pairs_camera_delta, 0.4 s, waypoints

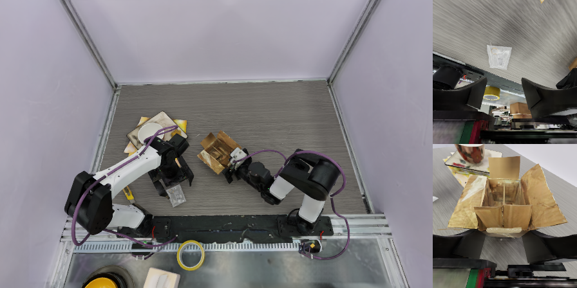R 53 77 992, -66 -48 57, 69 -69 21, 81. L -149 170 911, 1 53 85, 84 -46 28, 87. Camera 944, -3 -50 -86

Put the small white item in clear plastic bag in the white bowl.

R: position x=-1 y=+8 z=-3 rotation rx=-1.4 ry=-2.4 rz=-0.9 grip=-40 | L: position x=+2 y=-12 z=+0 rotation rx=+2.5 ry=-0.9 rz=-0.7 grip=+1
